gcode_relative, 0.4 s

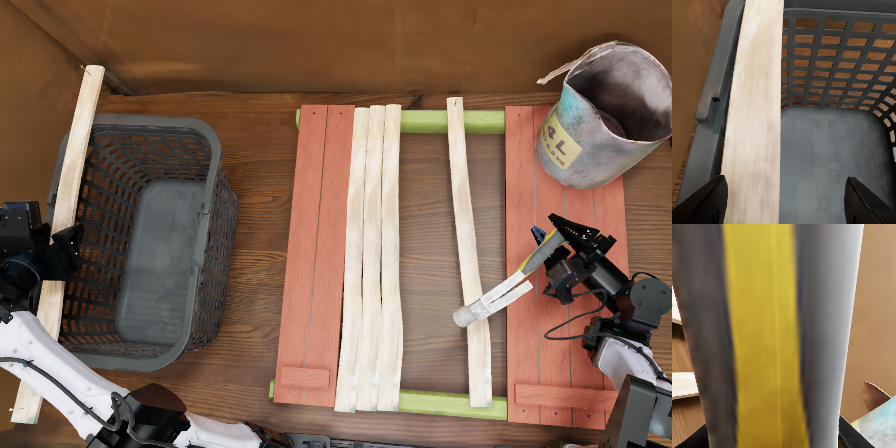R 401 -220 209, 73 69 3, 43 -49 76, 36. L 357 576 317, 77 0 -64, 0 -100 1, 57. Camera 156 7 1128, 26 13 -96, 4 -99 -13

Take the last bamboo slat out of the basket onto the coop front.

T1 G91 G1 X-4.2 Y-2.0 Z3.7 A0.3 B-0.4 C3.9 S0.0
T2 G91 G1 X0.3 Y12.1 Z-2.8 A-0.1 B0.0 C0.0 S56.1
